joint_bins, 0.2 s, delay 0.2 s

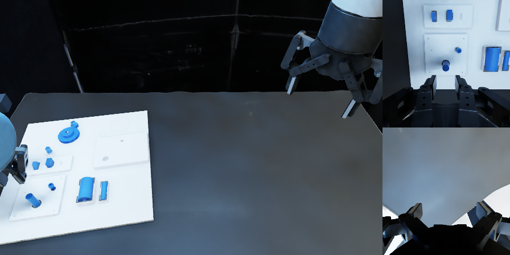R joints -205 -116 115 -90 -90 18, 337 -255 314, 0 1 -100, -67 -74 -1, 85. L joints -188 -107 137 -119 -90 -14, 328 341 140, -1 0 -100, 11 -99 0, 30. Camera 22 -30 597, 68 -2 -73, -5 -100 -1

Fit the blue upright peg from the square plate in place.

128 128 128 128 128 128 255 128 128 128 128 128 128 89
